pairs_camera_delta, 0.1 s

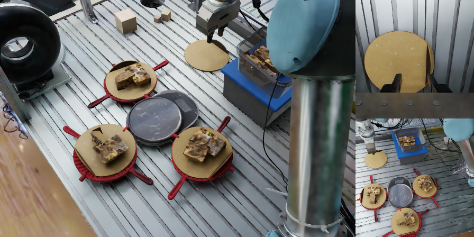R 127 -277 1025, -2 59 81, 77 -51 39, 42. Camera 729, 2 -59 -81

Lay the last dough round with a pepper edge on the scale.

position x=+29 y=-8 z=+13 rotation rx=+0.0 ry=+0.0 rz=-0.1 grip=+2
